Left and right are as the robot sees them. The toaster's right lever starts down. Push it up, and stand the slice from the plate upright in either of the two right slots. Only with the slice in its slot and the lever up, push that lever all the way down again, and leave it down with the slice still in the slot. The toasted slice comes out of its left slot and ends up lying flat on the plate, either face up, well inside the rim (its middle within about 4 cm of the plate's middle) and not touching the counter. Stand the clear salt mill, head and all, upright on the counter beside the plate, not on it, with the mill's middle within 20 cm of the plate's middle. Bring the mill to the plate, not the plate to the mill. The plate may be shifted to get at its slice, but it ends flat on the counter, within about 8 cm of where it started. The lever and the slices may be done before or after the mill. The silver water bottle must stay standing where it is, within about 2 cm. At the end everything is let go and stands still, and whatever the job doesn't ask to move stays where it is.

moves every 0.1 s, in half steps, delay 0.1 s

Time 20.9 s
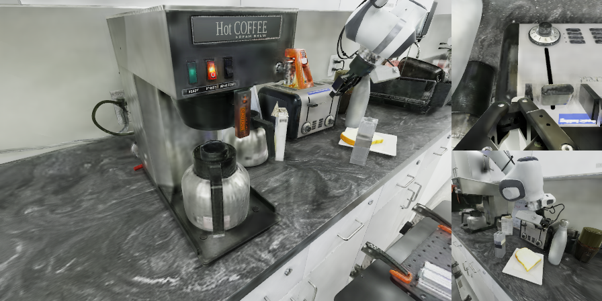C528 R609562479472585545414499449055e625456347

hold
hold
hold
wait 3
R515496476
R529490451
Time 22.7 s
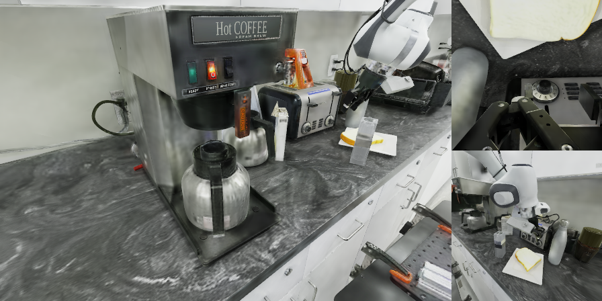C528 R618575465481592534413500451056e629455345

R514546521485506493500
R512542521485506495500
R509538520486506497500
R507534521489506498500
R507532519489506498500
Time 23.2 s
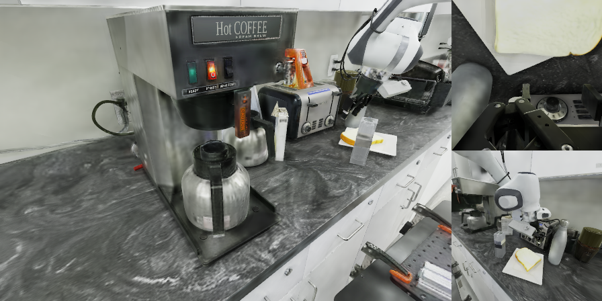C528 R620581466486595528412501452060e623457349

R505532520489506500500
R504532518489504500500
R504526518491504499500
R502522518492504501500
R500516517494504502500
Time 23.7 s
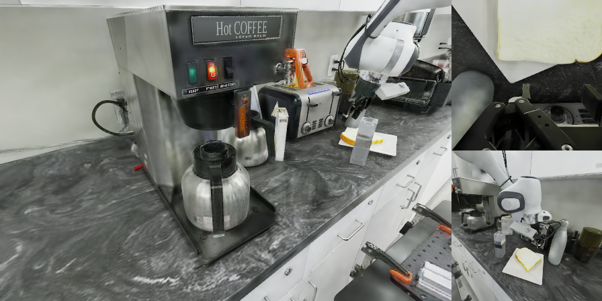C528 R621584466489596525412502453060e619459352

R500514517494504502500
R499512515495504504500
R499512515495504504500
R501510515
R502508512
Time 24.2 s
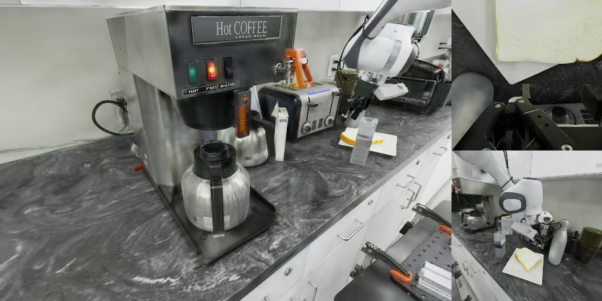C528 R621585467488596524411500455060e618460353

R500506506
hold
hold
R499496498
R501496497
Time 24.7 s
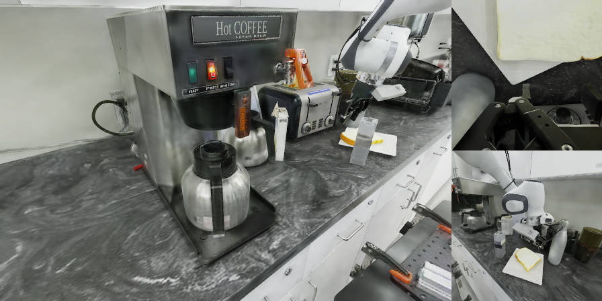C528 R621586468489597523411500455060e616462355

R501496497
R501496496
R499496496
R499496496
R499496496
R499496496
R499516496
R499536496
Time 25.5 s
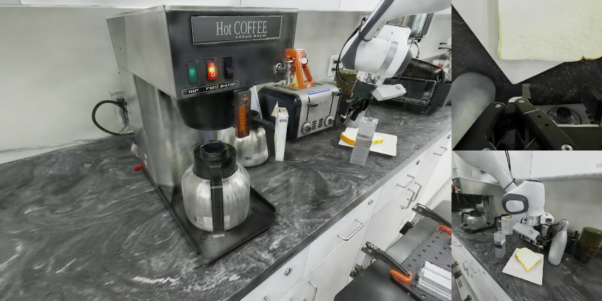C528 R621586468488597523411500455060e616462355

R500556494
R505570496
R511560500500502494500
R514544503501502491500
R517532483498488488500
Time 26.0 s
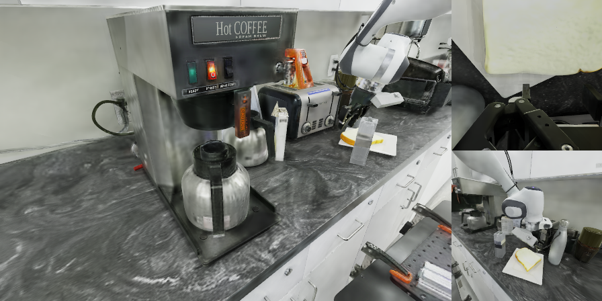C528 R620594466485597521411496454060e616464358

R518526462493476487500
R522524450490468484500
R521522439485464482500
R521518435483460483500
R520514431481458483500
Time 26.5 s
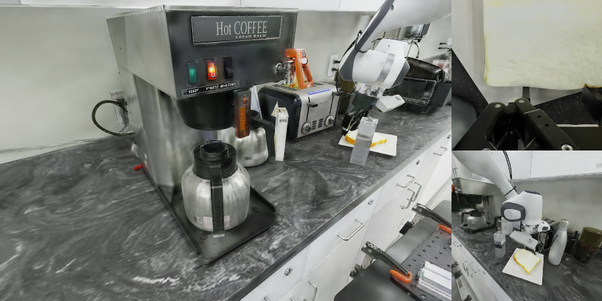C528 R622597461489598514419499441060e615464358

R526510429483456483500
R529506428482456481500
R532500429487456481500
R532496429488456483500
R531492434492456488500
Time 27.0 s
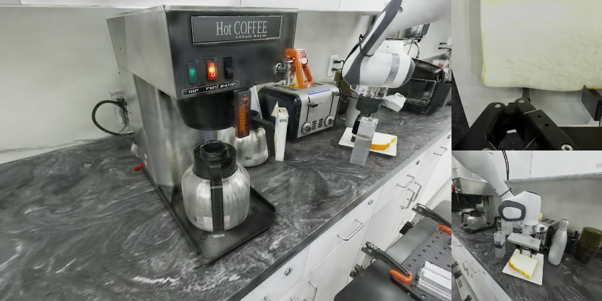C528 R626599450497600502440500420060e618462356

R533490437495460493500
R535490438499458496500
R538488440499458498500
R529490456502468499500
R518492472504482499500
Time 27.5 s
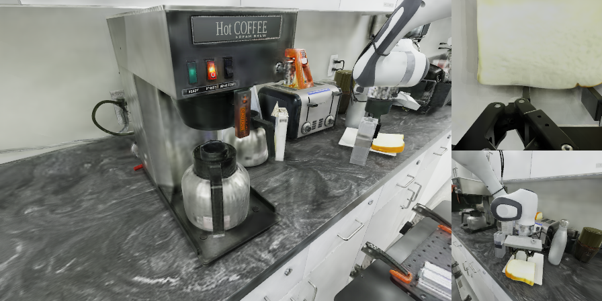C528 R631598441499600498460498408060e623459352

R504470488506490498500
R499448498505496496500
R494428500505498496500
R488416496
R489436493
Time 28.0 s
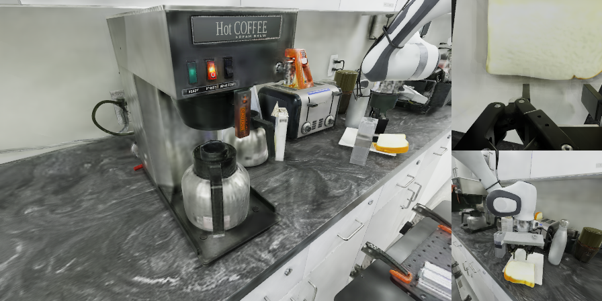C528 R632590441501600499468500405060e630455347

R491458493
R497480492
R502494493
R502502493501504496500
R502502493500504494500
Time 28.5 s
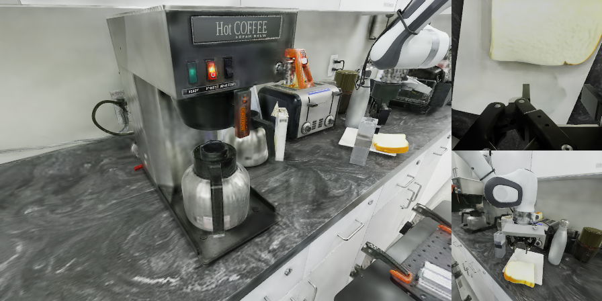C528 R631585440498600500467499405060e637453342

R502502495
hold
hold
hold
hold
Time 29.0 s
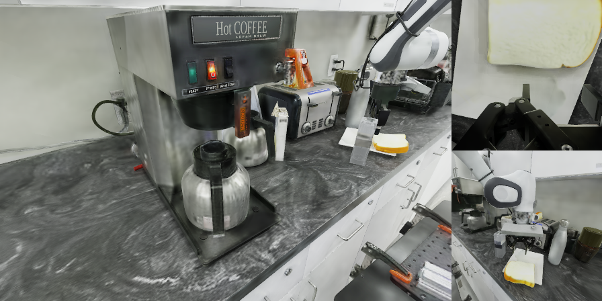C528 R631585440501600499466500406060e637453342

hold
hold
hold
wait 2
R507500495499512509500
R513500489496526518500
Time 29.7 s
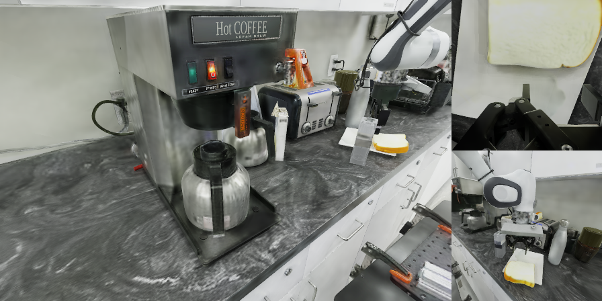C528 R631585439500600500466500406060e638453342

R519498482494538525500
R522496479493544532500
R522494477491546533500
R519494476491548535500
R518492479491548535500
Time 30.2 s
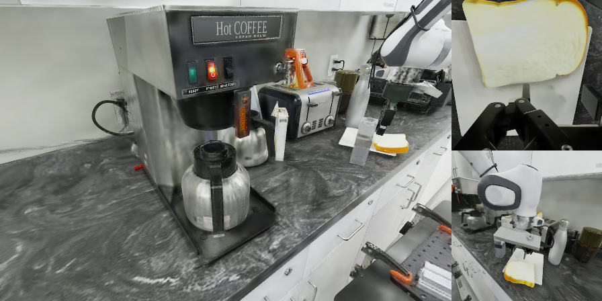C528 R636585436485599498443490418060e642452341

R516492479493548534500
R516492479493548534500
R514490480493548534500
R517490481493548534500
R517488483493548534500
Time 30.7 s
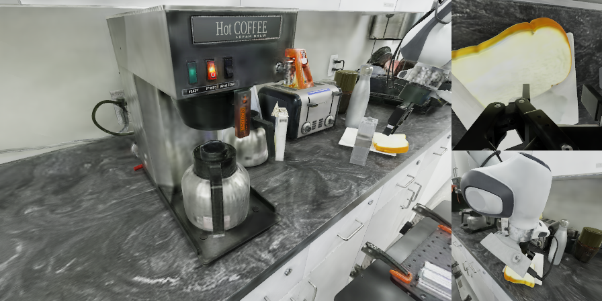C528 R640585432469595500427476436060e648452338

R517488483494548536500
R518488485494548536500
R519486487494548536500
R521486488495548534500
R522486490495550534500
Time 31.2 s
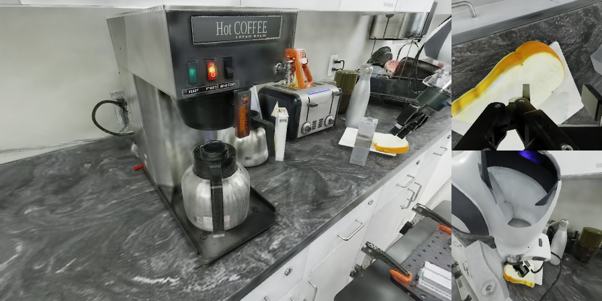C528 R644585428452587507418458461060e654452335

R522484490495550534500
R522484490495550534500
R524484491495550534500
R525482493498550535500
R527482492498550535500
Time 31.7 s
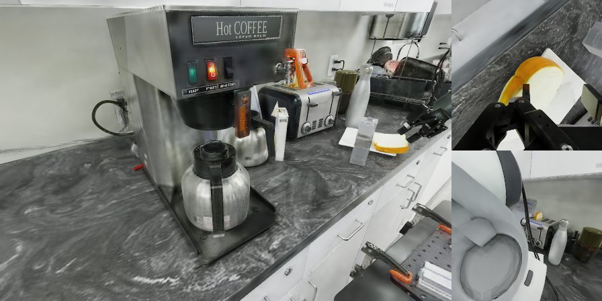C528 R648585424441579519419442488060e660452330

R530482494497550533500
R531482493497552533500
R531486497497552533500
R530494500497552533500
R525508506497550529500
